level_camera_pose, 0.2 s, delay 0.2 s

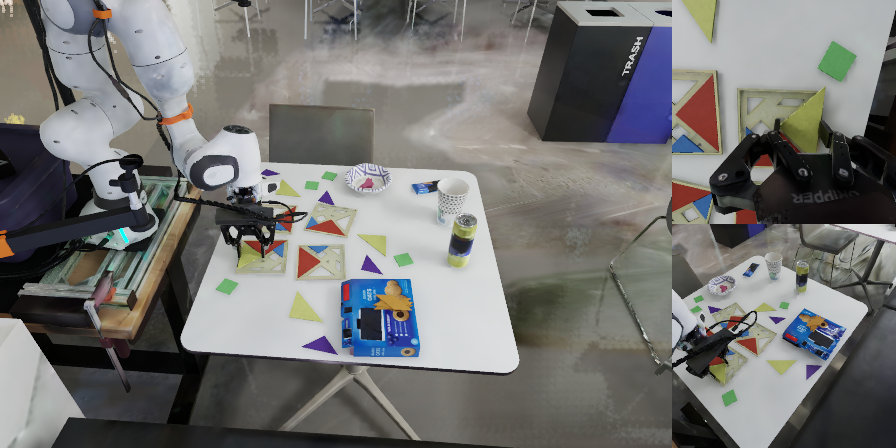R -225 896 923, 0 98 -17, -100 0 -1, 59. Camera 920, 0 65 76, 100 0 0
R444724481500598483400500499059

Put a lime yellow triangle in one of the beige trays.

R443725483500598483400500499056
